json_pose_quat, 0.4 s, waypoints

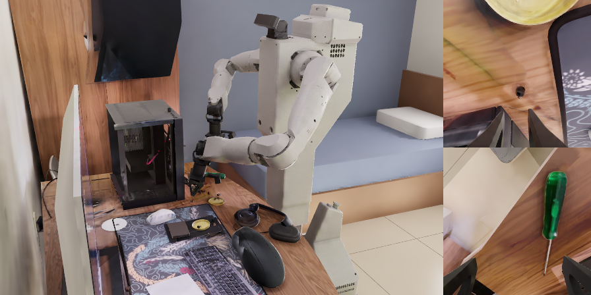R 294 -241 122, 0 0 -100, 65 76 0, 79. L 494 27 41, 25 -8 -96, 32 95 1, 22. Camera 976 1695 883, -33 -88 -34, -94 35 0
{"right": {"position": [0.294, -0.241, 0.122], "rotation": [0.001, -0.349, -0.937, 0.002], "gripper": 0.079}, "left": {"position": [0.494, 0.027, 0.041], "rotation": [0.131, 0.162, 0.978, -0.017], "gripper": 0.022}}

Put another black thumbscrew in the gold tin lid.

{"right": {"rotation": [0.001, -0.349, -0.937, 0.001], "gripper": 0.080}, "left": {"position": [0.494, 0.030, 0.012], "rotation": [0.131, 0.161, 0.978, -0.018], "gripper": 0.024}}
